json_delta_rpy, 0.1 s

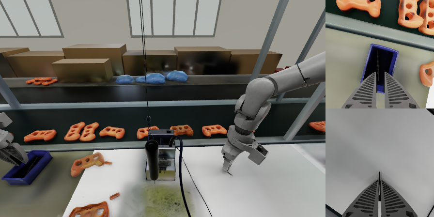R 242 -269 14, 0 0 -100, -64 76 0, 2. L 239 632 84, 8 -9 -99, 24 -97 11, 19. Base. Camera -116 27 579, 84 -1 -54, -1 -100 0

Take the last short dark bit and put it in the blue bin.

{"right": {"position": {"x": 2.1, "y": 0.9, "z": 4.0}, "rotation": {"roll": 0.1, "pitch": -0.3, "yaw": 0.1}, "grip": 0.00}, "left": {"grip": 0.17}}
